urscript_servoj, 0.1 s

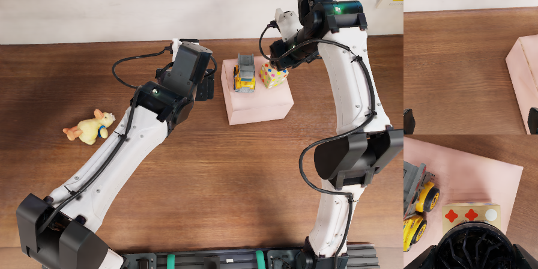R joints 4 130 138 -77 -5 -16, 505 -202 204, 36 11 -92, 34 -94 3, 51. L joints -32 101 89 -35 -18 -19, 439 47 229, 72 -7 -69, -8 -100 2, 82. Camera 68 27 788, 37 -1 -93, -4 -100 0
servoj([0.0722, 2.2708, 2.4173, -1.3444, -0.0818, -0.2744]) # right
rq_move(116) # right
servoj([-0.5500, 1.7575, 1.5541, -0.6069, -0.3210, -0.3380]) # left
rq_move(31) # left

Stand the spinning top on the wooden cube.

servoj([0.0645, 2.2788, 2.3973, -1.3226, -0.1097, -0.2985]) # right
rq_move(231) # right
servoj([-0.5240, 1.7128, 1.4711, -0.5782, -0.2869, -0.3042]) # left
rq_move(29) # left
